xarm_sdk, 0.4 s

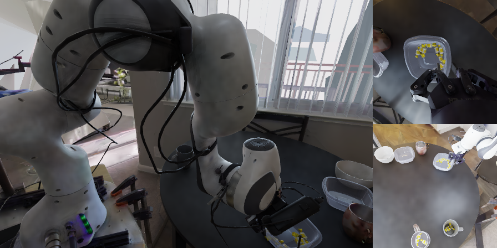R 495 -306 63, 28 -7 -96, -92 27 -29, 42. Camera 21 -518 611, 53 76 -38, 82 -57 1
arm.set_servo_cartesian([494.6, -306.1, 63.4, -163.1, 0.5, -106.3])
arm.set_gripper_position(402)

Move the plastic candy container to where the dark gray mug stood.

arm.set_servo_cartesian([475.0, -300.6, 139.3, -174.8, -0.1, -105.9])
arm.set_gripper_position(397)
